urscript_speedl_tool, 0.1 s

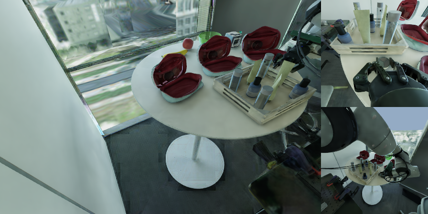R 574 481 704, -74 57 -37, -45 0 90, 45. Camera 500, -5 70 71, 100 8 0

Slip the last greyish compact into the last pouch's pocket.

speedl(in_tool([0.030, -0.016, -0.047, 0.00, -0.04, 0.02]), a=5)
rq_move(242)
